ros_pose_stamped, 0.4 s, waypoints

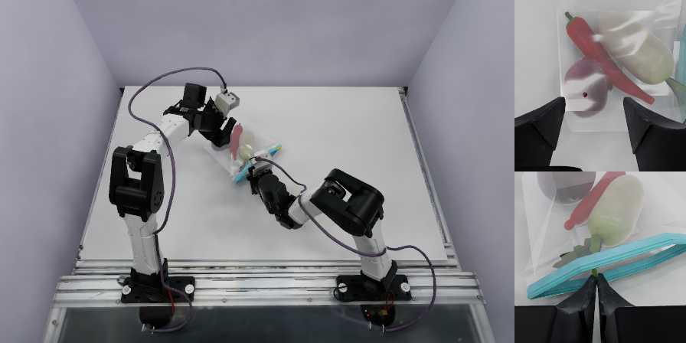R 364 40 48, 89 40 -23, 41 -91 1, 4. L 476 141 105, 46 -50 -73, -73 -68 0, 65. Camera -170 29 967, 50 -1 -86, -1 -100 0
right_pose: {position: {x: 0.3639, y: 0.0397, z: 0.0477}, orientation: {x: -0.766, y: -0.169, z: -0.608, w: 0.125}}
right_gripper: {position: 0.0040}
left_pose: {position: {x: 0.4758, y: 0.1406, z: 0.1055}, orientation: {x: 0.853, y: -0.373, z: 0.334, w: 0.148}}
left_gripper: {position: 0.0647}

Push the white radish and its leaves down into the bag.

right_pose: {position: {x: 0.3638, y: 0.0396, z: 0.0475}, orientation: {x: -0.760, y: -0.167, z: -0.615, w: 0.127}}
right_gripper: {position: 0.0000}
left_pose: {position: {x: 0.4662, y: 0.1438, z: 0.0934}, orientation: {x: 0.871, y: -0.345, z: 0.324, w: 0.134}}
